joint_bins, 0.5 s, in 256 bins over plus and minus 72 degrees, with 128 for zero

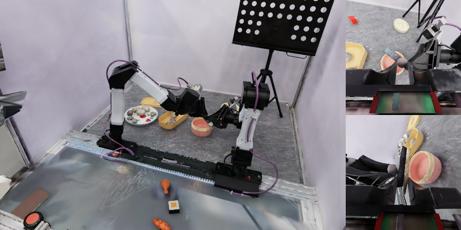R joints 4 92 20 46 -67 42, 245 -118 107, 29 94 -16, 35 -26 -90, 32. L joints -70 98 54 15 -44 -39, 246 -83 142, 86 -36 -35, -26 -92 30, 32. Camera -778 -256 817, 79 26 -56, 32 -95 0

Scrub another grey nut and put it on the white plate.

128 128 128 125 126 127 0 144 128 128 128 128 128 0
